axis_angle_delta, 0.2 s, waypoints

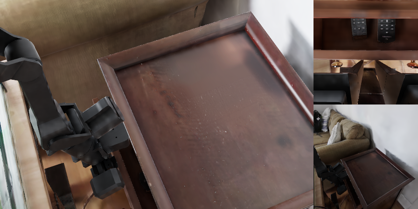R 259 32 197, 35 2 -94, 4 -100 0, 22. Camera 236 -339 1013, 18 50 -85, 94 -34 0

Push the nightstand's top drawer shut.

position: 1.5 0.1 0.0; rotation: 0.07 -1.00 0.00 5.5; gripper: 2.1
